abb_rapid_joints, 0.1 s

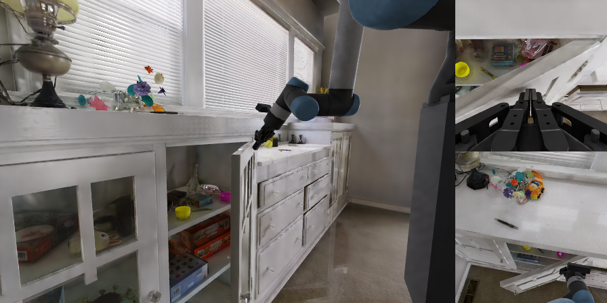R joints -237 -37 117 -197 -64 -40, 531 -369 273, 59 -11 -80, -18 -98 0, 1. Camera 188 500 352, 48 -87 -11, -87 -49 0
MoveAbsJ [-236.7,-36.9,116.7,-197.1,-64.0,-40.1], vmax, fine, tool0;
g_MoveTo 1.3;

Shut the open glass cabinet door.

MoveAbsJ [-235.8,-34.5,115.9,-202.7,-62.0,-37.6], vmax, fine, tool0;
g_MoveTo 0.2;
